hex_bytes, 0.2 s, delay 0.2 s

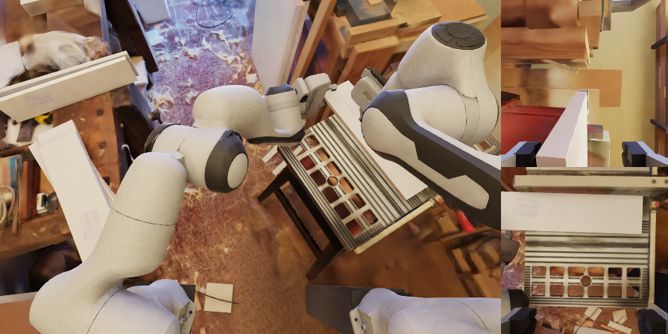R 288 586 318, 1 100 -1, 52 -1 -86, 77. L 270 833 599, 95 10 30, 9 -100 4, 61. Camera 852, 0 93 37, 100 0 0

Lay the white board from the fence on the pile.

8008008008008008000037FE7F77FA80C7F67EE32F
